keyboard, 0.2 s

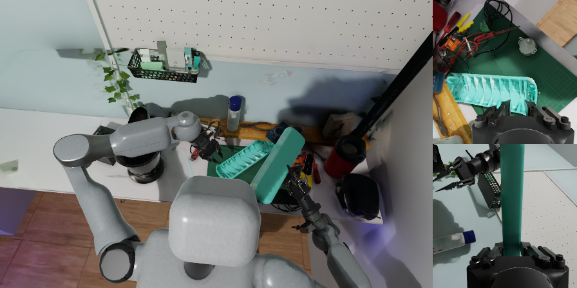R 287 861 473, -51 -45 73, 37 -88 -29, 29. L 37 957 564, 45 89 6, -67 38 -64, 26. Camera 1119, 2 83 56, 100 -2 0

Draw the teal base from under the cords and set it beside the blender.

R> d1 x29 L> d1 f24 s2 k2 e1 j8
